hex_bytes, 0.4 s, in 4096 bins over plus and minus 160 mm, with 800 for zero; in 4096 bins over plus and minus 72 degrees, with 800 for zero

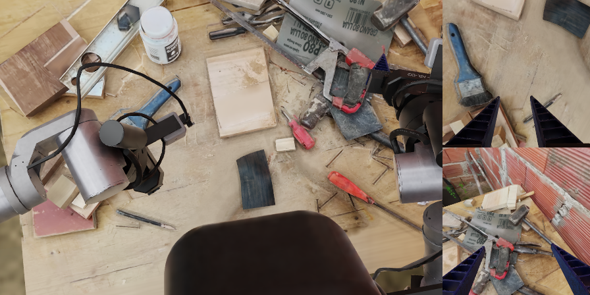R 324 870 332, 12 57 81, 99 1 -15, 103. L -129 1011 186, 23 96 15, 55 0 -84, 48. Camera 1117, 0 98 21, 100 0 0

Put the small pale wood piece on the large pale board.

800800800800800800000D009C19C475F93B98B890
